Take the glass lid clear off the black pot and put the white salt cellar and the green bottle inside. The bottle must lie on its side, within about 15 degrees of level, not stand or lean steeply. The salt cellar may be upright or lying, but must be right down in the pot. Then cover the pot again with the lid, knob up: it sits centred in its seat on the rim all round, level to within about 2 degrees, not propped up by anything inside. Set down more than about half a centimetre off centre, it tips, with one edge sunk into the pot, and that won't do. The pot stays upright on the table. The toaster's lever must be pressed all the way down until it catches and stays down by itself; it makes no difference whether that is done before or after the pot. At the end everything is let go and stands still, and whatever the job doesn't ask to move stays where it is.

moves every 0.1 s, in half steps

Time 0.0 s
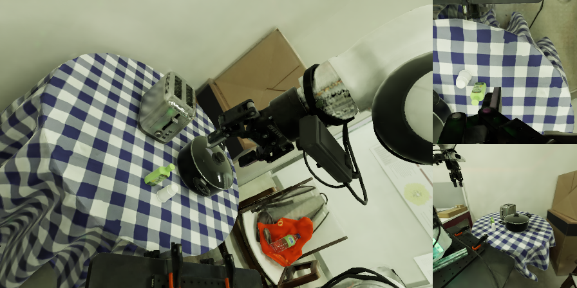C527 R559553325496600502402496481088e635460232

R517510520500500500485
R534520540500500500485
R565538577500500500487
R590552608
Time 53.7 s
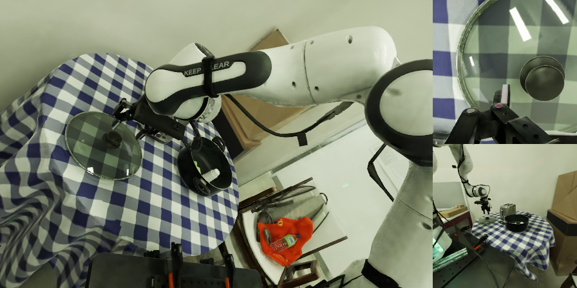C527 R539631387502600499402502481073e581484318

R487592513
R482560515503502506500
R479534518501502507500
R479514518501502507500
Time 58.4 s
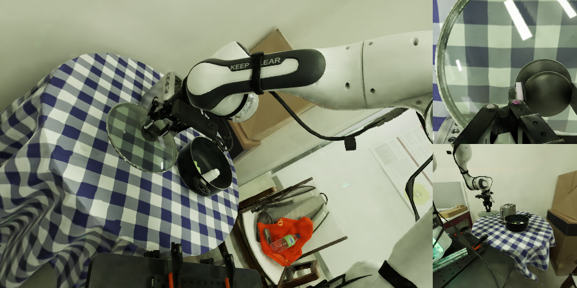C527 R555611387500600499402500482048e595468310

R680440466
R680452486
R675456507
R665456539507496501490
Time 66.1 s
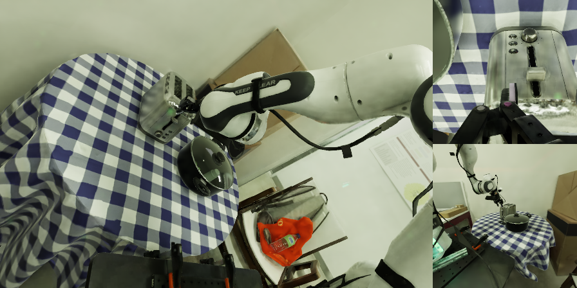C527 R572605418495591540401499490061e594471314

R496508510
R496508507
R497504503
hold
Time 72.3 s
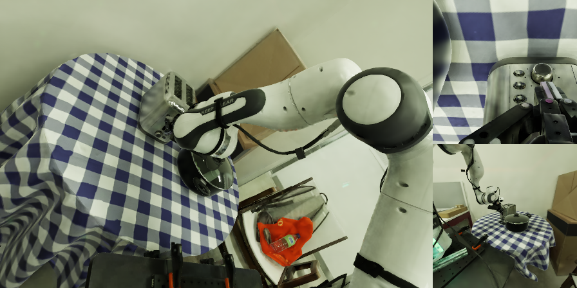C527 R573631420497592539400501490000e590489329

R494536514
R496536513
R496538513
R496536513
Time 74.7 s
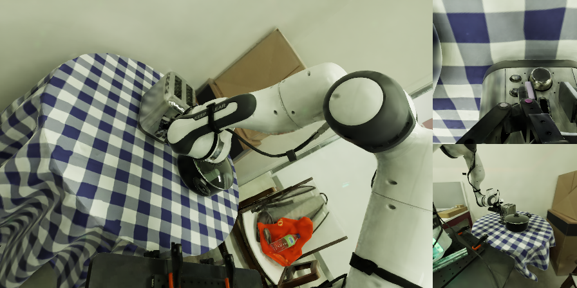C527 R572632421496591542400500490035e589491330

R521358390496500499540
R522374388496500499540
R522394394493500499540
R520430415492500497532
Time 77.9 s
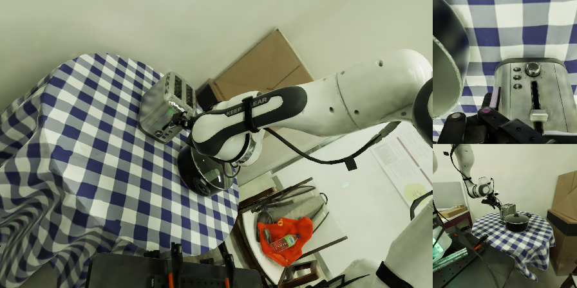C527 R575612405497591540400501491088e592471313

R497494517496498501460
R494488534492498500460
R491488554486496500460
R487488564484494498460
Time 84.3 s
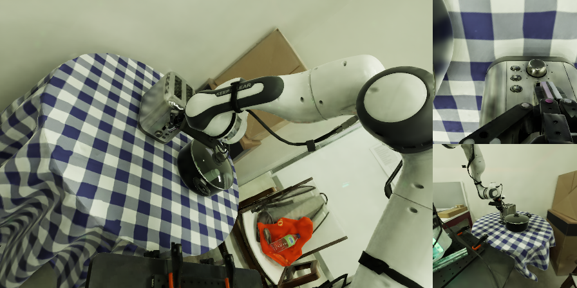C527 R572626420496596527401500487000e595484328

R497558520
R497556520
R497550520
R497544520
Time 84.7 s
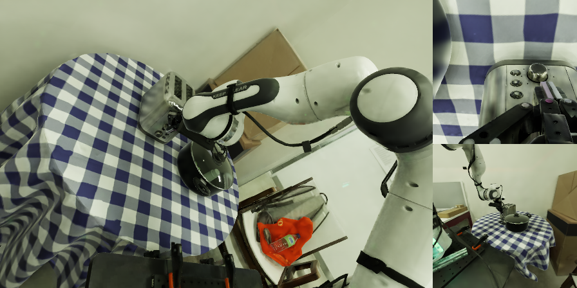C527 R572628420496596527401500487000e594485329

R497540520
R497536520
R497536520
R497534520
R497534520
R497534520
R497538525
R497540531
R496540532
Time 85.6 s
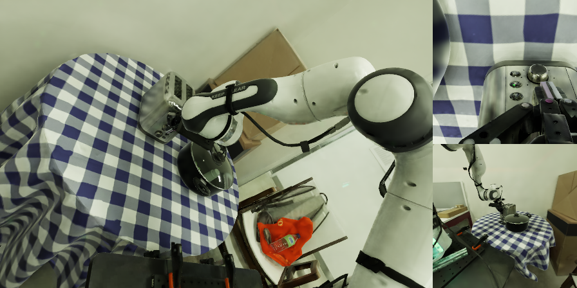C527 R572629421496596527401500487000e594486329

R497544534
R497548534
R498550533
R498556533
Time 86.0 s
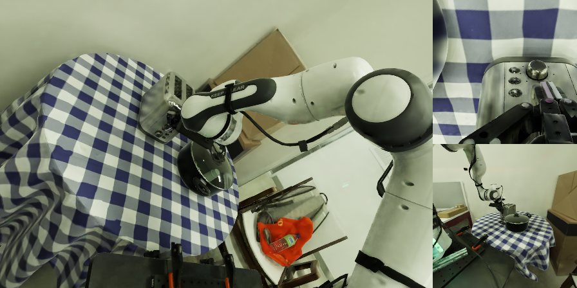C527 R572629422496596527401499487000e594487330

R500500500500500500500
R500500500
hold
hold
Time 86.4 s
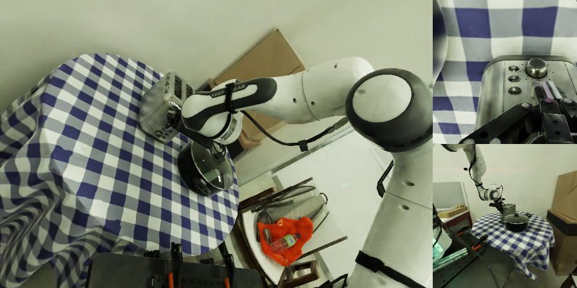C527 R571628422496596527401499487000e594487330

R501504499
R503484489500500500540
R503462480500500500540
R506428458500500500540
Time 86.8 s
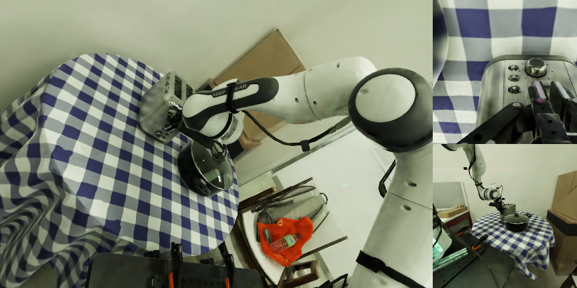C527 R571627422495596528401499487017e595484328

R509398438500500500540
R515382418499500499540
R516376405499500499540
R518392410499502499540
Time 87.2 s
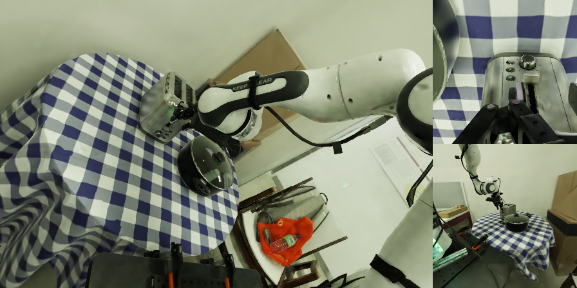C527 R572611413495596528401499486052e597473318

R517412421499502499540
R514446446500502500532
R513472470501502499523
R511490486501500499514
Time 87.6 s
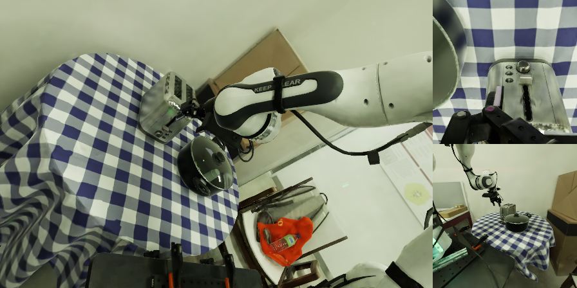C527 R573603405495596527401498486086e601465309

R509498497501500499505
R506500503
R504496507
R504496507
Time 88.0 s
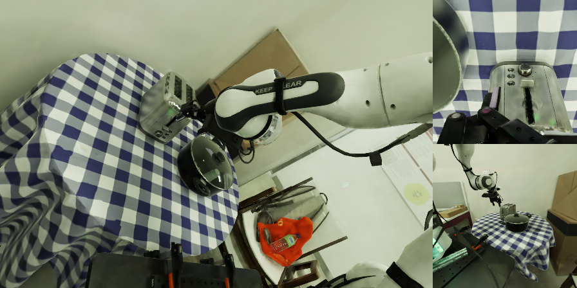C527 R574603404495596526401499487088e601464308

R501496507
R499496504
R496498504
R497498503
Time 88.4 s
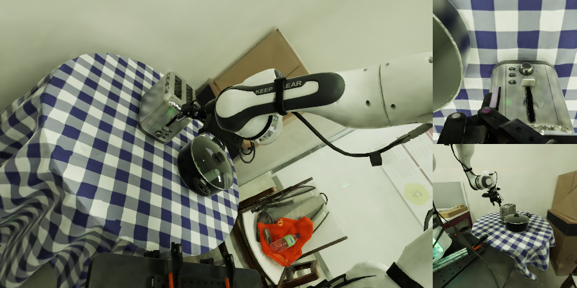C527 R574603405495596527401499486088e601464308

R499498504
R500500503
R500500503
hold
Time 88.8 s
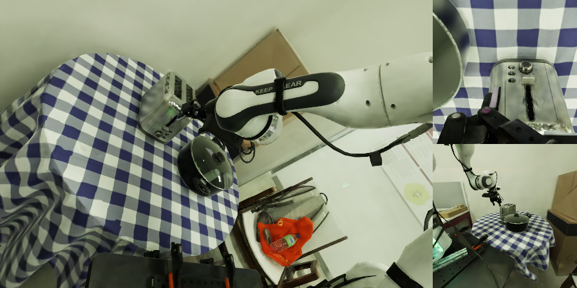C527 R574602405495596527401499486088e601464308

hold
hold
hold
hold
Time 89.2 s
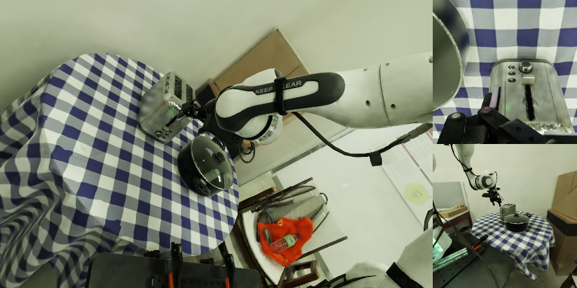C527 R574602405495596527401499486088e601464308

hold
hold
hold
hold
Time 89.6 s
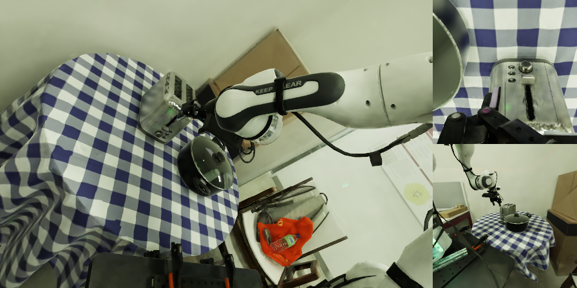C527 R574602405495596527401499486088e601464308

hold
hold
hold
hold
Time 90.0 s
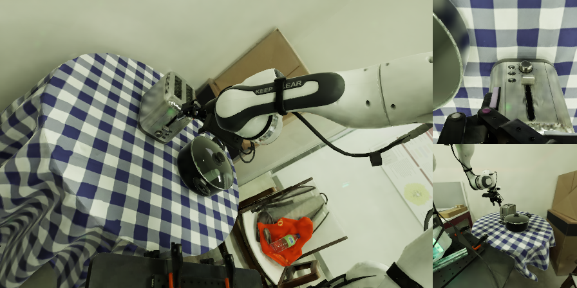C527 R574602405495596527401499486088e601464308

done
